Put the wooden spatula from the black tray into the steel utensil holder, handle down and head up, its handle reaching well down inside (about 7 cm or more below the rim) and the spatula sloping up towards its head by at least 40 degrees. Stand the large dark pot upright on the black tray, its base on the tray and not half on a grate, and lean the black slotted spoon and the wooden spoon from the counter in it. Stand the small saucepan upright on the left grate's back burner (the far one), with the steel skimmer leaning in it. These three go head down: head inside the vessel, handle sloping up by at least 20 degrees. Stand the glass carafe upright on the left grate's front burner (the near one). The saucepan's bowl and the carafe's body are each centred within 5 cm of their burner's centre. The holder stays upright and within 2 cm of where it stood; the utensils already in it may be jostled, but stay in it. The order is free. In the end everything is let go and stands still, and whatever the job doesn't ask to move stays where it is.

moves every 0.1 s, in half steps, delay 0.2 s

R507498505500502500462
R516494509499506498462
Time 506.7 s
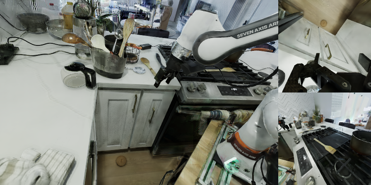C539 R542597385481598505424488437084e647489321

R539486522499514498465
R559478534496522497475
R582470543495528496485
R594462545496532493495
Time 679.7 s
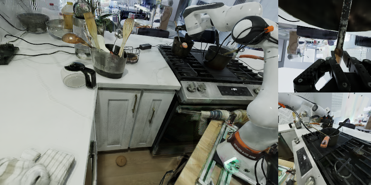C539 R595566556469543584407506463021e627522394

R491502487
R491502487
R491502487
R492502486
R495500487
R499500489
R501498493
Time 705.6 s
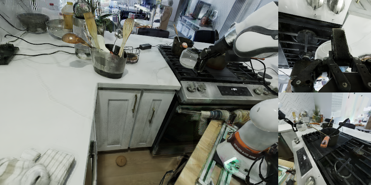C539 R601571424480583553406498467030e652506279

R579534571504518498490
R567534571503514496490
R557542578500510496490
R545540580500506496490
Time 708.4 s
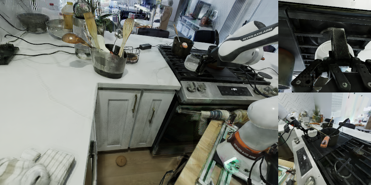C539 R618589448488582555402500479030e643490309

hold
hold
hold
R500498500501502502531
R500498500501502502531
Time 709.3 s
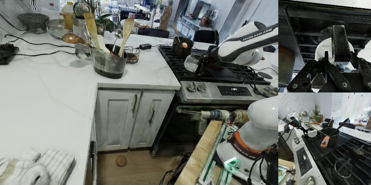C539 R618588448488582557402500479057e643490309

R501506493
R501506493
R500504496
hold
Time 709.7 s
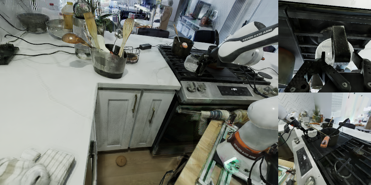C539 R618588448488582556402499479061e643490309

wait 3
R500494496
R500488491
R503474480
R506460469
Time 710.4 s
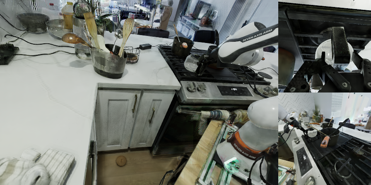C539 R618588447487582557402499479061e644491307

R511436453
R516418441
R520398431
R522384423
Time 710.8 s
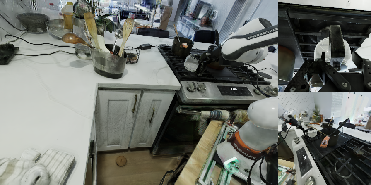C539 R617580442486582556402498479061e646496296

R522372418
R521362416
R519358417
R519358420
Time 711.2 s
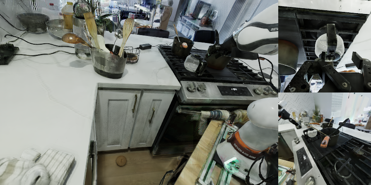C539 R619562431486582556402498478061e648506279

R517374430
R516390441
R512420459
R511442474
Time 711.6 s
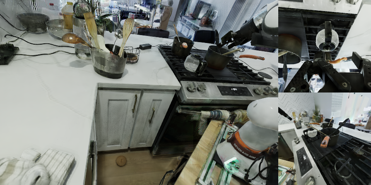C539 R620544420486581557402498479061e649517267

R509466491495502496500
R509482500495502496500
R507490505495502496500
R507492505495502496500
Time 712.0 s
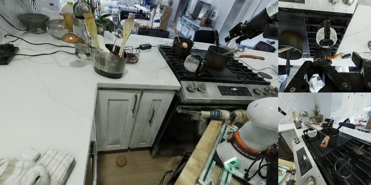C539 R621539417486581557402498479061e649520265

R507492505495500496500
R507492505
R506492508
R503494510
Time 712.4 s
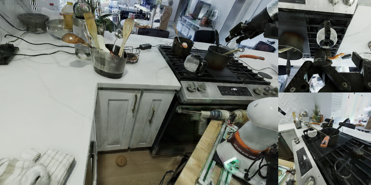C539 R621539417487581557402499479061e649519265

R500498509
R499500507
hold
hold
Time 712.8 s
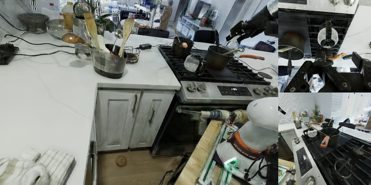C539 R622538418488582556402499480061e648518266

hold
R500500496
R502500495
R502500495
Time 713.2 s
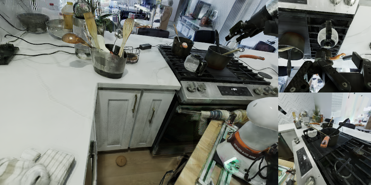C539 R621539418488582555402500479061e648517267

R502500495
R502500495
R500500496
hold
hold
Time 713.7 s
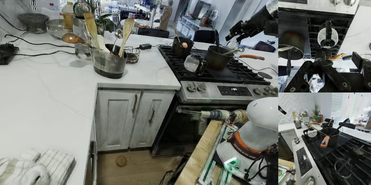C539 R621538418488582556402500479061e648517267

hold
R500504500
R500506500
R500504500
hold
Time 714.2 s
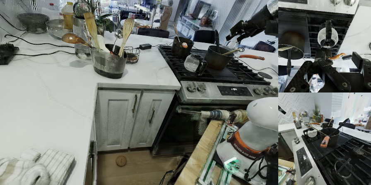C539 R622538418488582556402500479061e648518266

hold
hold
hold
hold
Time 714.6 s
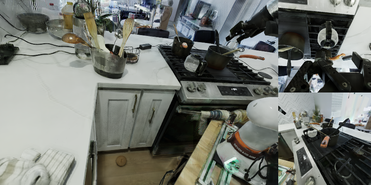C539 R622539418488582556402500479061e648518266

hold
hold
hold
hold
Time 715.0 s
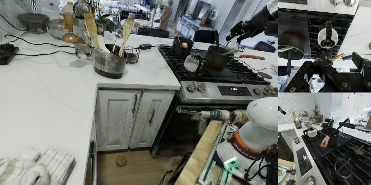C539 R622539417488582556402500479061e648518266

hold
hold
hold
hold
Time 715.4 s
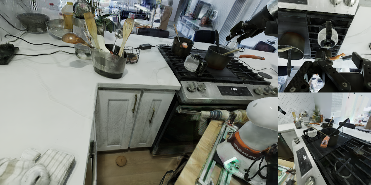C539 R622539417488582556402500479061e648518266

hold
hold
hold
hold
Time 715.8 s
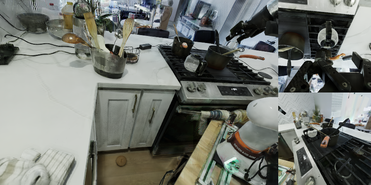C539 R622539417488582556402500479061e648518266

done
